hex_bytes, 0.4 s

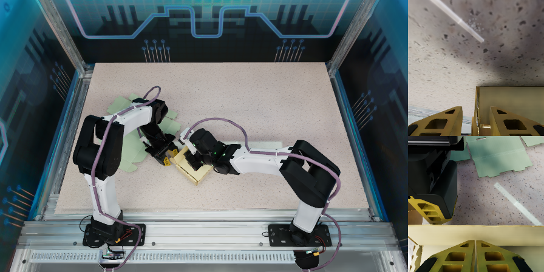R -56 877 441, -54 71 46, 65 -1 76, 0. L -122 904 422, 38 86 -35, 67 1 74, 23. Camera 946, 0 86 50, 100 0 0

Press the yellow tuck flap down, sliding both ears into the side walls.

800800800800800800FFF8098027FD7F57FE80ACC1
